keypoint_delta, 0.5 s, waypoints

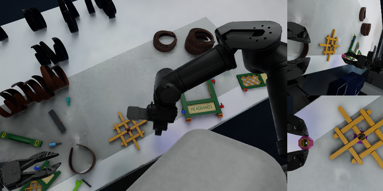R 68 810 170, 1 100 0, 9 0 100, 31. L -336 713 21, 83 41 37, 49 -23 -84, 34. Camera 872, 0 93 38, 100 0 0

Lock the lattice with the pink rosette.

R411487498491499535507499463 L500500500502499496498501504
